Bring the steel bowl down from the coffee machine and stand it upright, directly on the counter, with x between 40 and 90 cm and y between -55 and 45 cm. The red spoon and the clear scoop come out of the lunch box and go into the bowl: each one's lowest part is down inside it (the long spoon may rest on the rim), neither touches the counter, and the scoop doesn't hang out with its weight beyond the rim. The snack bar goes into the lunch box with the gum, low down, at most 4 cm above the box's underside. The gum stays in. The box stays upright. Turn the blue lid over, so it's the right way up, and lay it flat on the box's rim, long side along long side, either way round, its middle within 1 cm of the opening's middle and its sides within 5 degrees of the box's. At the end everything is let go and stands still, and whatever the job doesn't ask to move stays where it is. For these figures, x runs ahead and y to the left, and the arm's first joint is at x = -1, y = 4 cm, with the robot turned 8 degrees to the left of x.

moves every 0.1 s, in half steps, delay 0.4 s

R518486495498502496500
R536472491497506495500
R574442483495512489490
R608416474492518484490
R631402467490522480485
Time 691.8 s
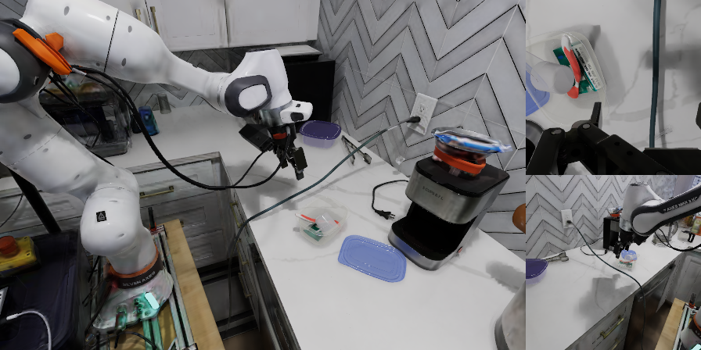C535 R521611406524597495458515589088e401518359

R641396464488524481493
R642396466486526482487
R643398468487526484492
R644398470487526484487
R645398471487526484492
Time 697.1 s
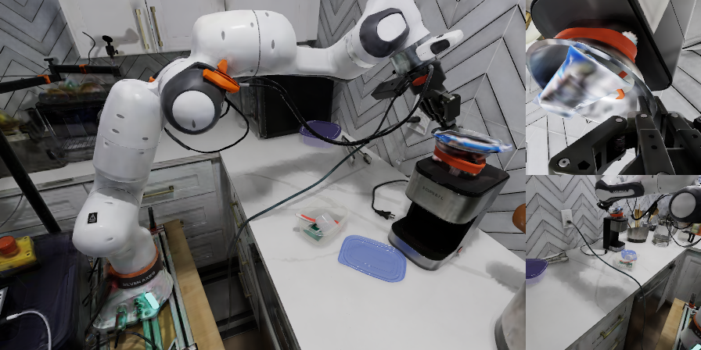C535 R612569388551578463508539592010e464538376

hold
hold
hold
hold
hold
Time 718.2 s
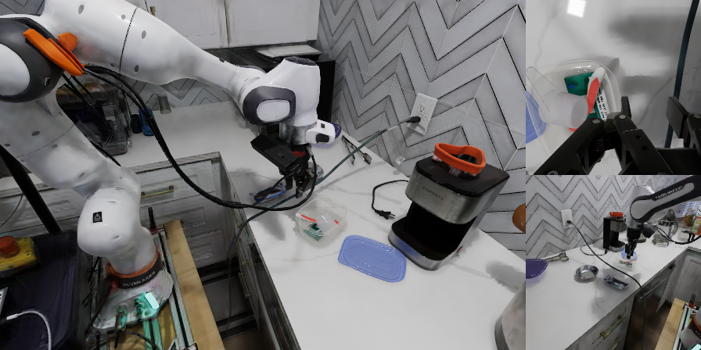C535 R522616390500600501443499582039e409517360

R525534478496494502500
R516522496497494499500
R514510502498494496500
R514502502499496494500
R513500500499496494500
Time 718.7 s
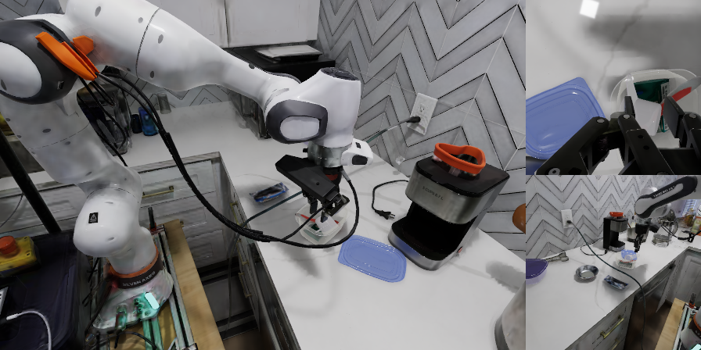C535 R534618369499600501439498580035e419518360

R512502501499496494500
R509502500500496496500
R506504499
R502504499
R501506497
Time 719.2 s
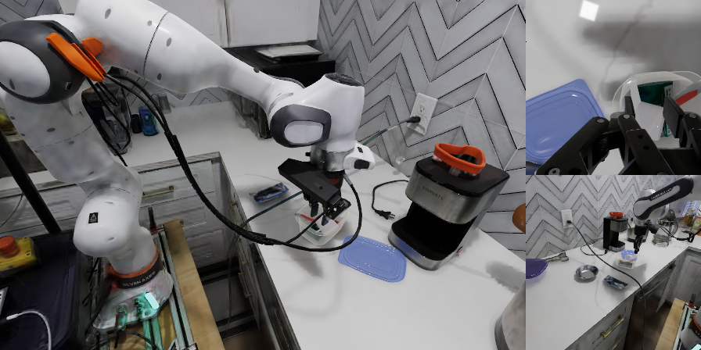C535 R535620369498600501439498579035e421518361

R499504498
R497504499
R497502499
hold
hold
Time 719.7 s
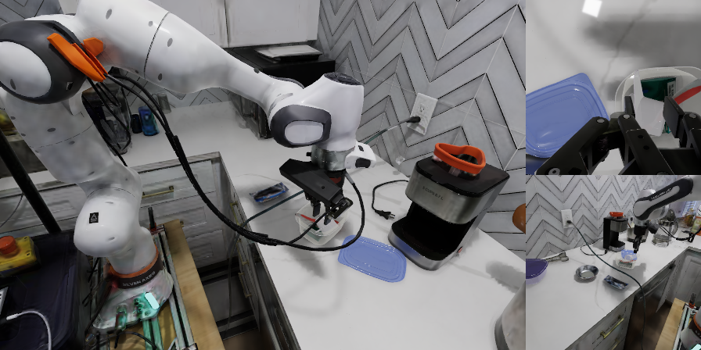C535 R536620370500600500437499578035e421518361

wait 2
R496510497
R495520494
R495528494
R495534496
R497530499
R500526500
R502516499
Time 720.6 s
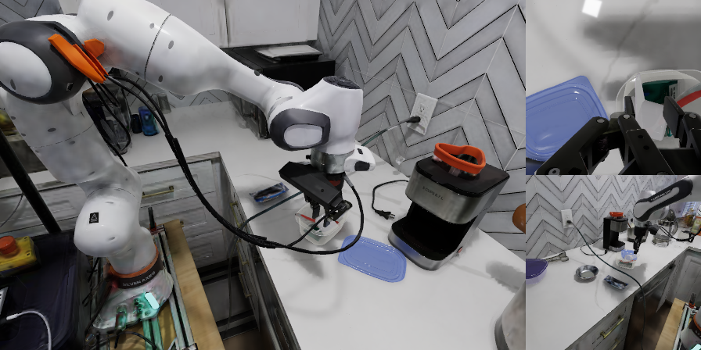C535 R536622369500600501437499578035e422518361

R503508501
hold
hold
R503500501500502500465
R503500501500502500465
